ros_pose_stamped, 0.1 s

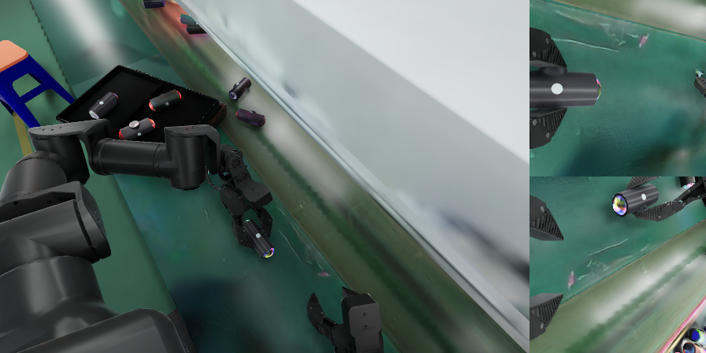R 348 -16 104, 27 59 -76, 91 -41 1, 64. L 298 202 62, 1 -49 -87, -100 -4 2, 47. Camera 180 -1 764, 30 43 -85, 82 -57 0
right_pose: {position: {x: 0.3476, y: -0.0159, z: 0.1038}, orientation: {x: -0.789, y: -0.509, z: -0.291, w: 0.183}}
right_gripper: {position: 0.0643}
left_pose: {position: {x: 0.2979, y: 0.2020, z: 0.0621}, orientation: {x: 0.700, y: -0.667, z: 0.179, w: 0.183}}
left_gripper: {position: 0.0471}

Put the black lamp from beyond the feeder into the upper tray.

right_pose: {position: {x: 0.3478, y: -0.0158, z: 0.1039}, orientation: {x: -0.789, y: -0.509, z: -0.291, w: 0.183}}
right_gripper: {position: 0.0645}
left_pose: {position: {x: 0.3135, y: 0.2634, z: 0.0829}, orientation: {x: 0.759, y: -0.603, z: 0.182, w: 0.166}}
left_gripper: {position: 0.0099}
